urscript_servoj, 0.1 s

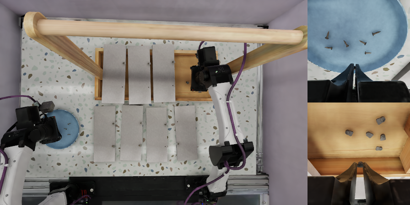R joints 6 137 127 -75 0 10, 443 -247 65, 6 1 -100, -7 -100 -1, 10. L joints 10 96 62 -54 0 0, 250 348 49, 2 -1 -100, 17 -99 1, 5. Camera 378 -20 900, 1 -6 -100, -2 -100 5
servoj([0.1073, 2.3983, 2.2095, -1.3154, 0.0038, 0.1814]) # right
rq_move(226) # right
servoj([0.1771, 1.6769, 1.0748, -0.9474, 0.0040, 0.0079]) # left
rq_move(242) # left

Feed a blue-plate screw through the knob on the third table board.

servoj([0.1297, 2.3788, 2.4054, -1.5422, 0.0227, 0.1903]) # right
rq_move(244) # right
servoj([0.1224, 1.5434, 1.1187, -0.9954, 0.0831, 0.0346]) # left
rq_move(255) # left
